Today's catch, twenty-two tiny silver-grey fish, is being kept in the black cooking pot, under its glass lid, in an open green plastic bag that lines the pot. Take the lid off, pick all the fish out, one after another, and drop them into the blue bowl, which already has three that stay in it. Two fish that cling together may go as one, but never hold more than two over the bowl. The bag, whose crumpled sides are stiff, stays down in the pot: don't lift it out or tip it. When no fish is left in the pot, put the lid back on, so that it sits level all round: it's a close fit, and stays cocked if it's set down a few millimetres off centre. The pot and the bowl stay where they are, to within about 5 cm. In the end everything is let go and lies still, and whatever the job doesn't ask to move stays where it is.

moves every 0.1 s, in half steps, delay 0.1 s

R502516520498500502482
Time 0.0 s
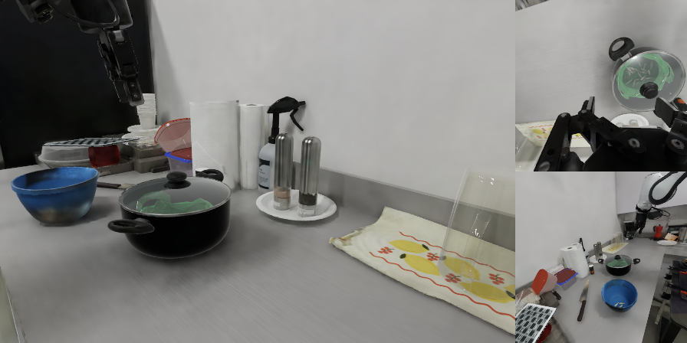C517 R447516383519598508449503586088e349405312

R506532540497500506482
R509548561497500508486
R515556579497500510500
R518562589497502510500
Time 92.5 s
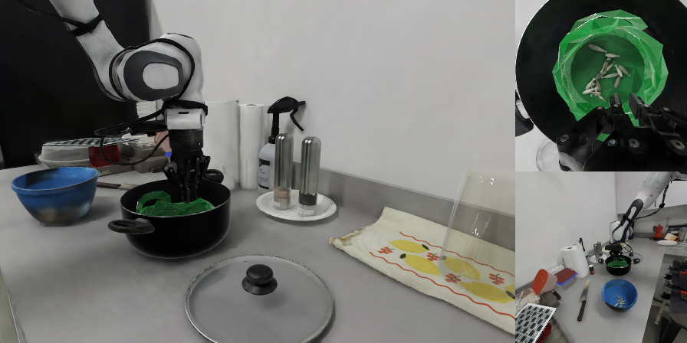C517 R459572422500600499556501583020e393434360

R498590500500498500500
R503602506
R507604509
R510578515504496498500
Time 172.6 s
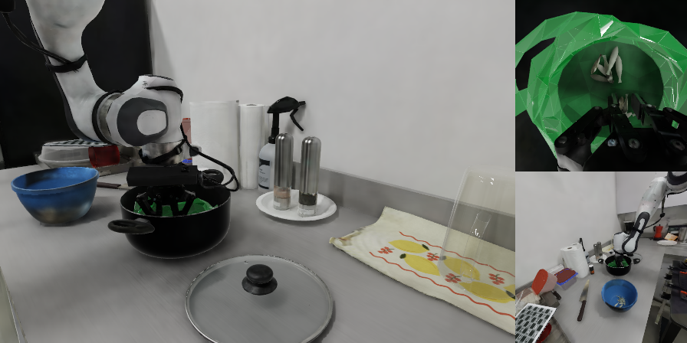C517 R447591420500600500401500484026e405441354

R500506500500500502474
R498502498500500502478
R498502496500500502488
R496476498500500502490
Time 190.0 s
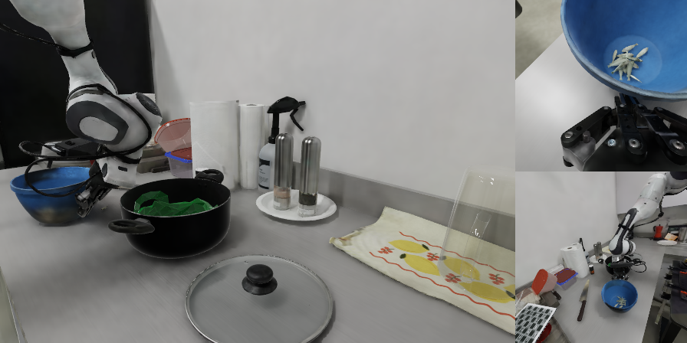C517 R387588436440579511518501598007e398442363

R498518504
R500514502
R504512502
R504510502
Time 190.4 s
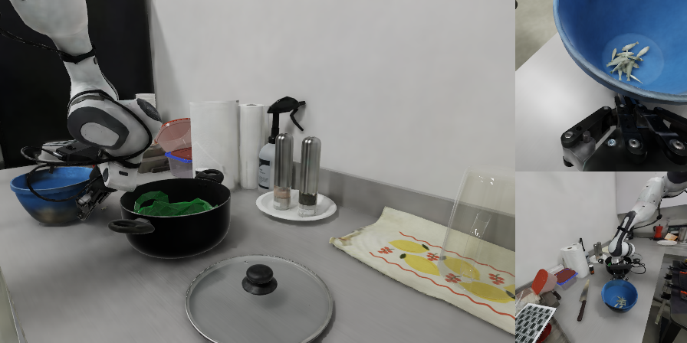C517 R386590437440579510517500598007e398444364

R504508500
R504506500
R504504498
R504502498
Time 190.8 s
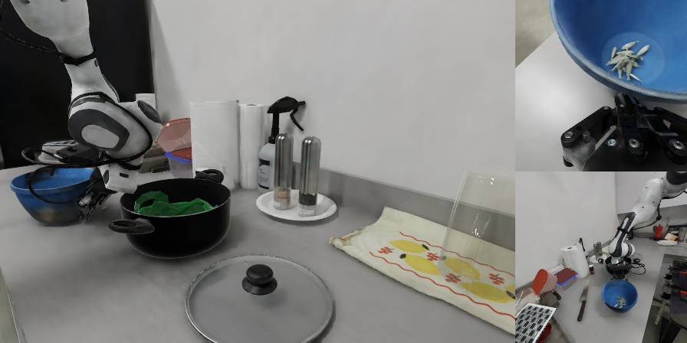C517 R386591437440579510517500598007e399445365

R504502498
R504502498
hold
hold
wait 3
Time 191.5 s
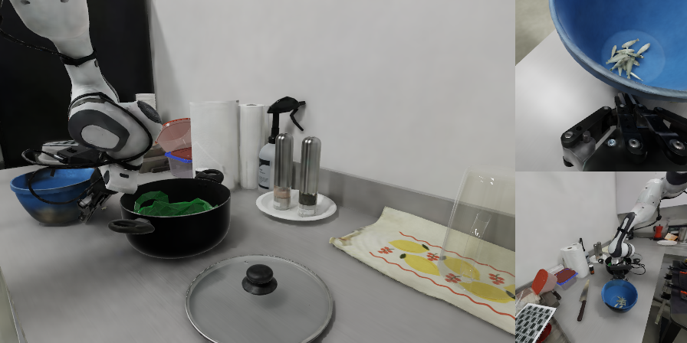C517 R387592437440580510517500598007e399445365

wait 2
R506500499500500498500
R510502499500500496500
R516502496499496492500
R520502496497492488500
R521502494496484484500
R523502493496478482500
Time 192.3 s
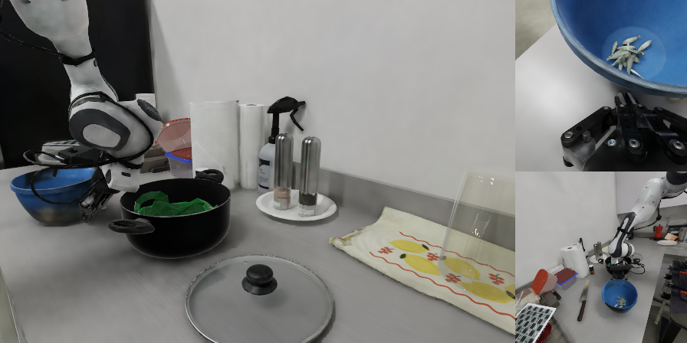C517 R389592437443582508513499599007e397444366

R523502491496476480500
R523504491496474480500
R523504491496474480500
R523504491498474480500
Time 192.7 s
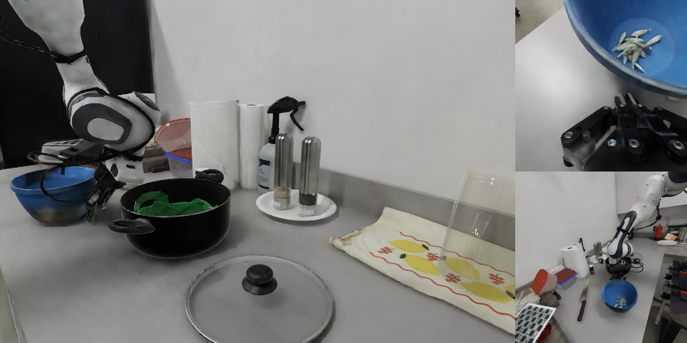C517 R391592437451587500498499600007e394443368

R523504491498474480500
R523504491500474480500
R523504491502472480500
R523504491502472480500
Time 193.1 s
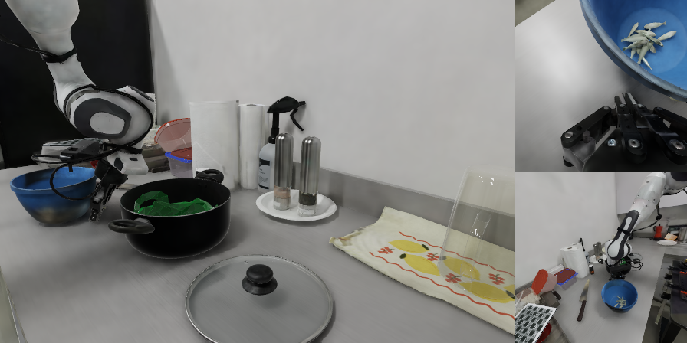C517 R394592437460591494484500599007e390442370

R523504491504472479500
R523506491504472481500
R523506491506470481500
R500500500500500500500
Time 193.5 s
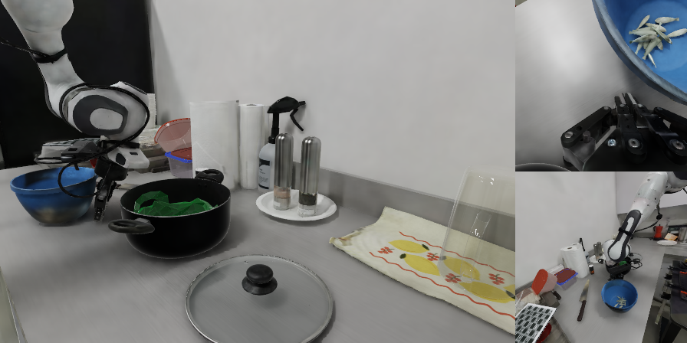C517 R396593438467594491474500596007e388442371

R500500500500500500500
R492500497498506504500
R494500497498506504500
R494500497498506504500
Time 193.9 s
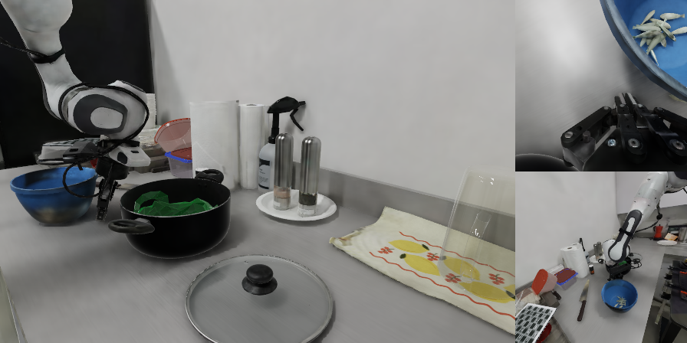C517 R397593438469595491471500596007e387442372

R494500497498506504500
R494500497498506504500
R494500497498506504500
R494500497498506504500
R496500496
R496500496
R496500496
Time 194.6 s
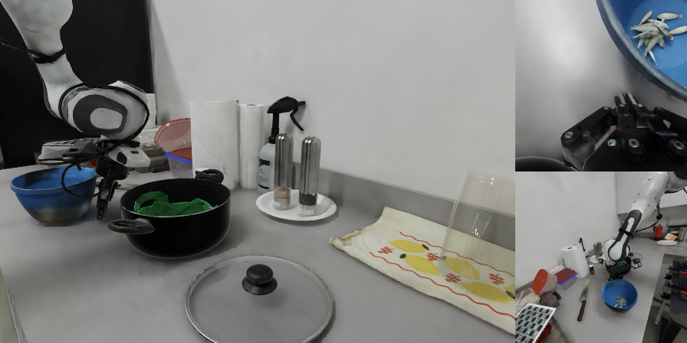C517 R397593438468594492473500596007e387442372

R496500496
R496500496
R496500498
hold
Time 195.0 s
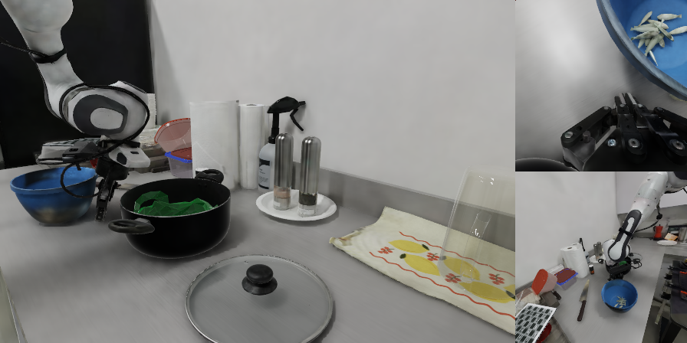C517 R396593438468594491474500597007e388442371

hold
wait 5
R508500501502492496500
R512498503501484492500
R519500504503476490500
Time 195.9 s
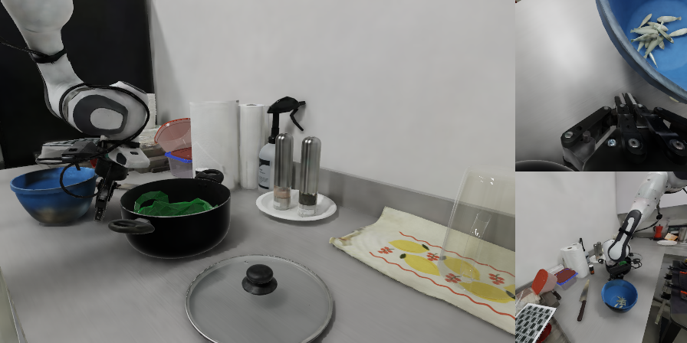C517 R396593437467594491473500596007e388442371

R523500504504472485500
R527500507506468485500
R529500509506468483500
R533500510508468483500
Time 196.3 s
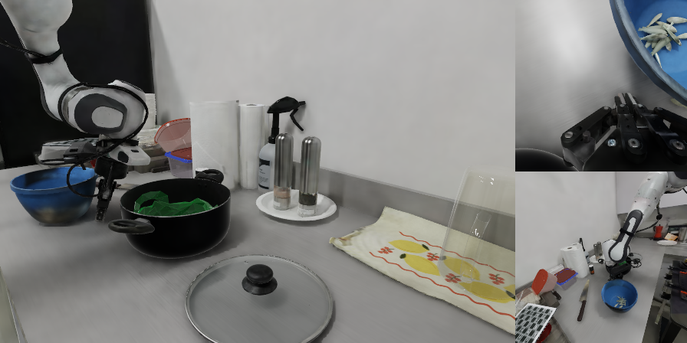C517 R397593438472595488462500592007e387442372

R535502510508468483500
R533502508508474485500
R529500507507482487500
R527476505505488489500
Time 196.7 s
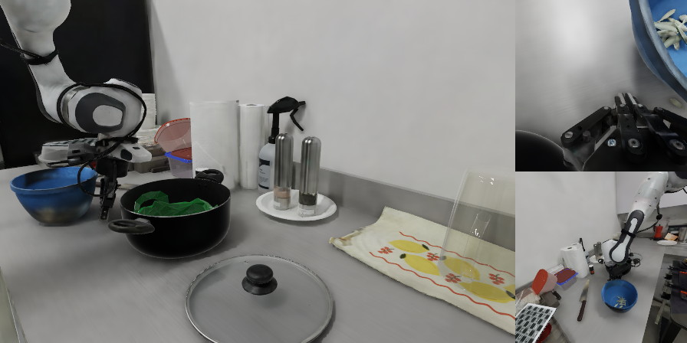C517 R399593439477597488453499588007e387441372

R525450503503490492500
R527426505503492492500
R526406503501492492500
R524414495501484494515
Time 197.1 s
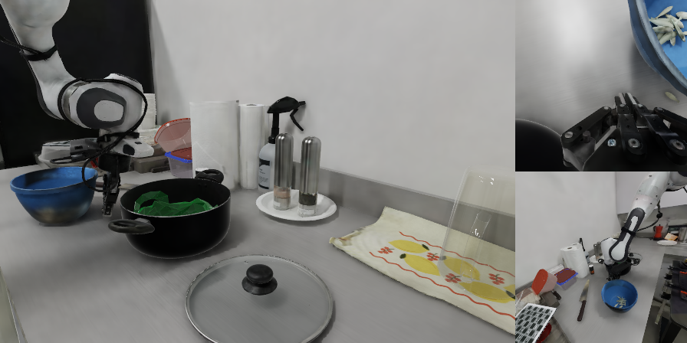C517 R401587441479597490452499588007e386439370

R519432490501476494515
R515456486505462493511
R510474483508452495500
R508482483508444495500
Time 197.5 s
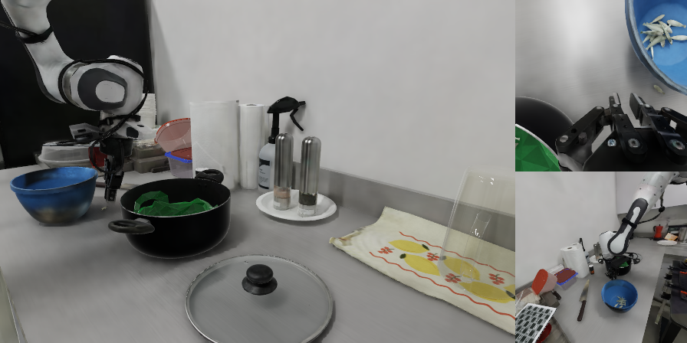C517 R403580441481598489442498581022e384435368

R507482489510442495500
R507480493511442495500
R510478495514442496500
R510478497514440496500
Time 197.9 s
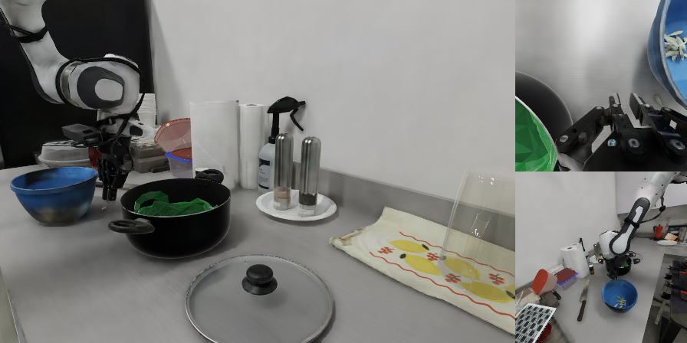C517 R403580440485598488423496563022e384434367

R512478497514440496500
R510478497515440494500
R510478497515440494500
R508478497515440494500
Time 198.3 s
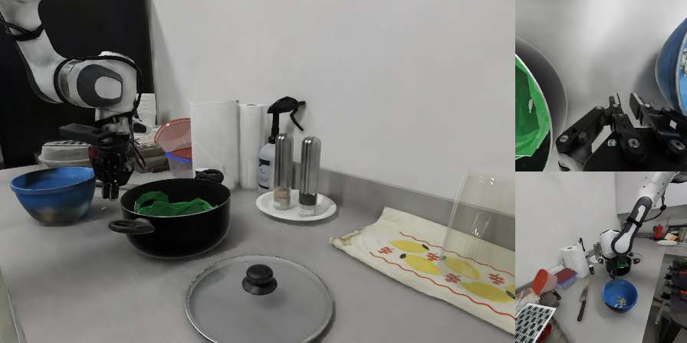C517 R404579440488599489408493540022e385433365

R508478497515442494500
R510478497515442494500
R510478497513440495500
R510478497514440496500
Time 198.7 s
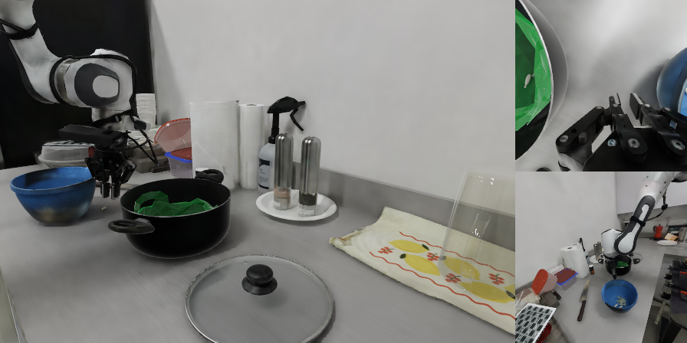C517 R404578440491599492401492514022e386432363

R510478497514440496500
R510478499516440496500
R510478499515440494500
R508478499515440494500
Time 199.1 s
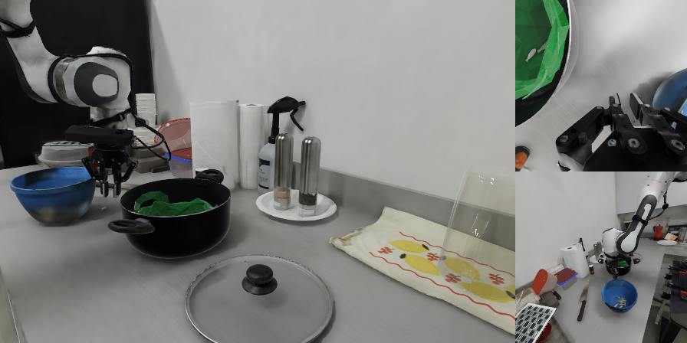C517 R405577441492600495401492486022e388431361

R508478497515440494500
R508478497515440494500
R508478497515440494500
R508478499515440494500
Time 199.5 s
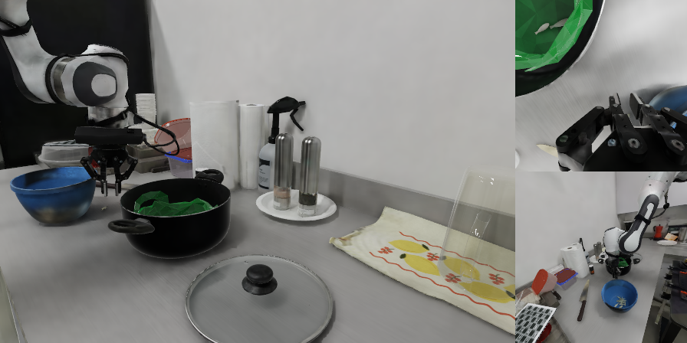C517 R405576441494600498407493463022e389431359

R508478499515440494500
R508480499511456495500
R508482499510472495500
R506482499506484495500
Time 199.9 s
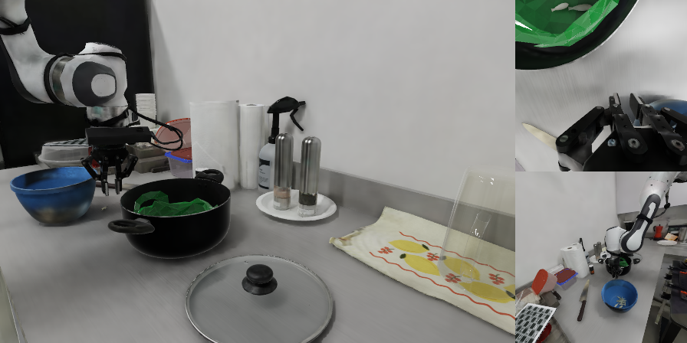C517 R406575441494600501419496442022e391430357

R504484500505488493500
R504484500505490493500
R504484500505492493500
R504486498504494496500
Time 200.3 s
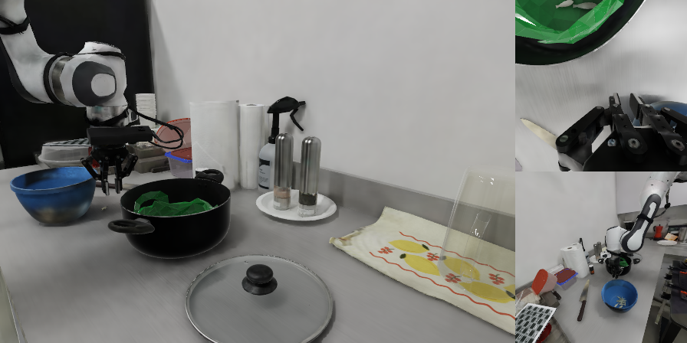C517 R406574441495600503421497439022e391430356

R504488498
R504494498
hold
hold
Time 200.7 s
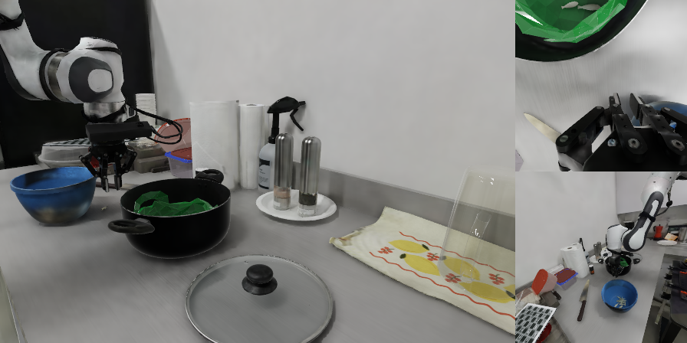C517 R406572440496600503422499438022e390428355

R502504502
R502504502
R502504502
R502504502
R502504504
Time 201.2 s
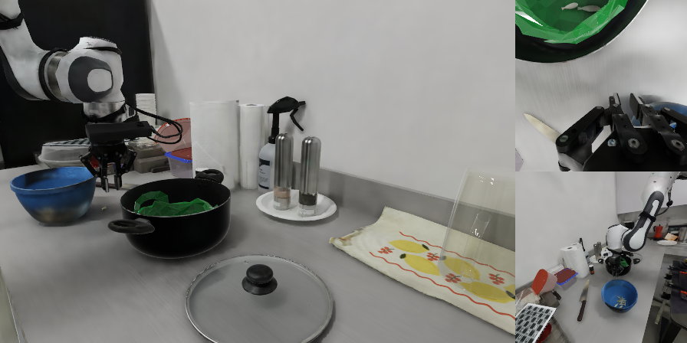C517 R406573440496600503422499438022e390428355

R500504504
R498504504
R498504504
R501502506498516502485
R501502508496532502485
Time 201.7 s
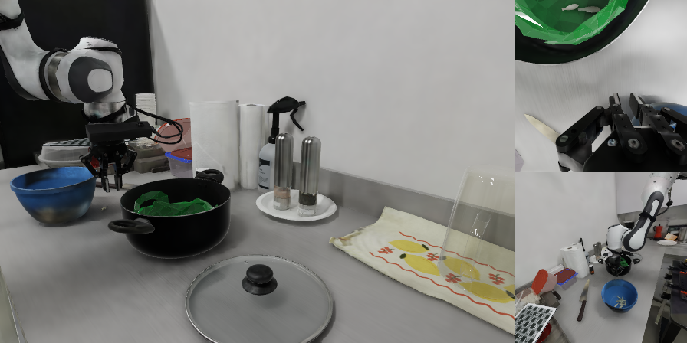C517 R407573440496600503422499438020e390428355

R501502512494548505489
R500500514492556505500
R498498514492560505500
R497498512491560507500
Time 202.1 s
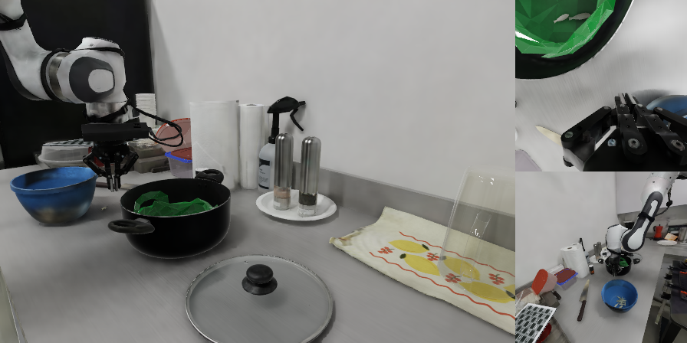C517 R408573441496600503410498457007e389428357

R497498510489562507500
R497498510487562507500
R497500510487562507500
R497500510487562507500
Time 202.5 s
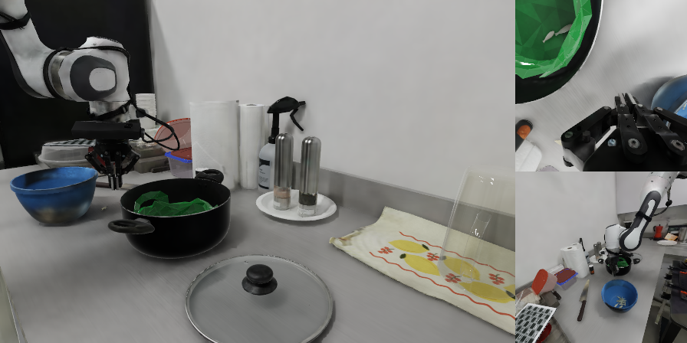C517 R408572442494600502401495485007e387429358

R497500508489562507500
R497500508489562507500
R495500509489562509500
R495500509487560509500
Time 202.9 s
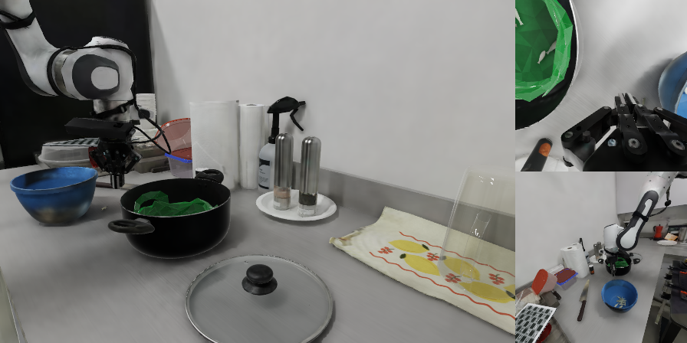C517 R409572443492600501401492513007e386429360

R495500509487560509500
R495500509487562509500
R493502509487562509500
R493502509487562509500
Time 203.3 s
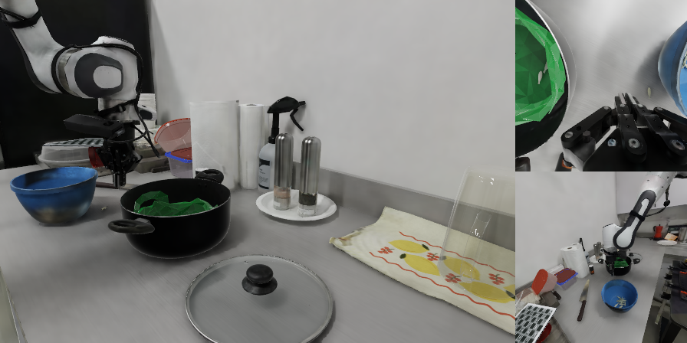C517 R409572444490599500409491541007e385429361

R493502509487562509500
R491502509487562509500
R491502509487560509500
R491502509487560509500
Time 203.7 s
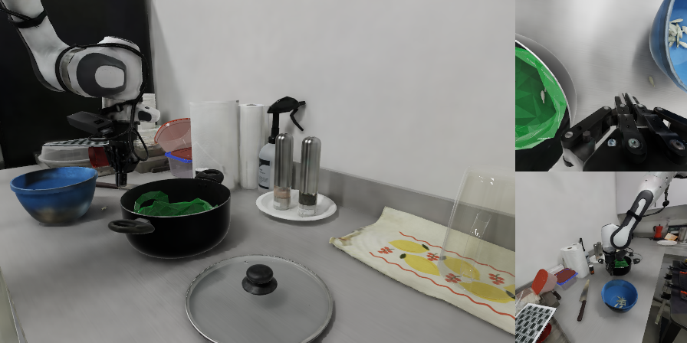C517 R410571446487599500424490565007e384430362

R489502509487560509500
R489502509487562509500
R487502509487558511500
R487504511486556516500
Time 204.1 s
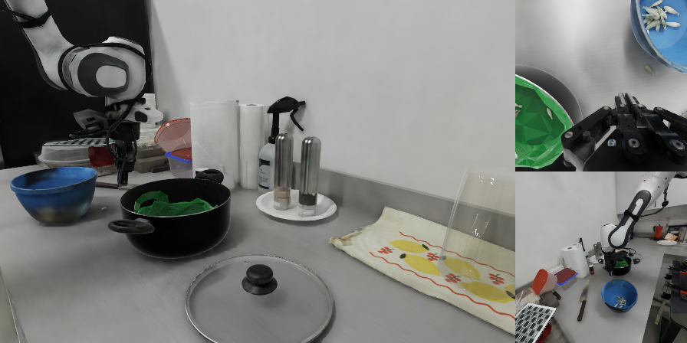C517 R410571447485599501446491583007e384431364

R482506518483548528500
R480508522480542538500
R477510529479536547500
R477514533479536551500
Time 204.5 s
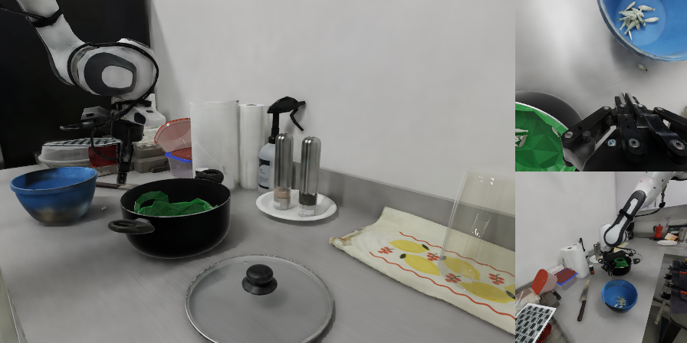C517 R408571448475597498462492592007e385433365

R476516537482534552500
R472516539482534554500
R474512535486526542500
R474508535488524542500
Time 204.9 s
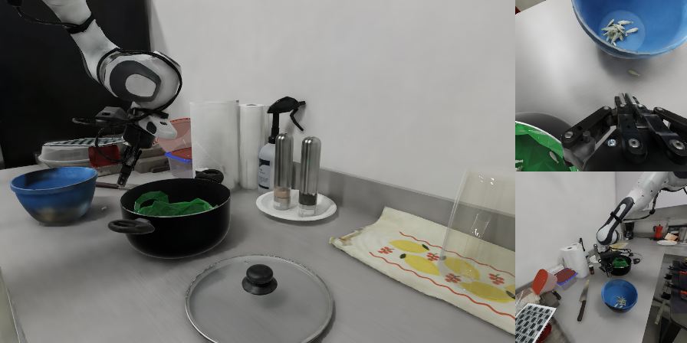C517 R407574451454588496479494598007e392442369

R471502533488524540500
R471498531488524540500
R473498531488524540500
R475498531488524540500
